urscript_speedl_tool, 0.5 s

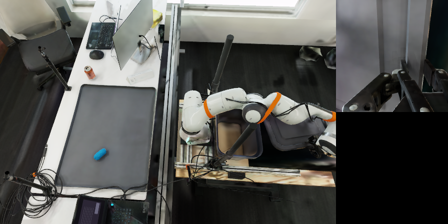R 848 1259 432, -5 91 42, 15 42 -89, 29. Camera 1481, 0 89 46, 100 0 0

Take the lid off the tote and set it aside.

speedl(in_tool([-0.046, 0.075, 0.082, -0.09, 0.03, 0.18]), a=5)
rq_move(255)
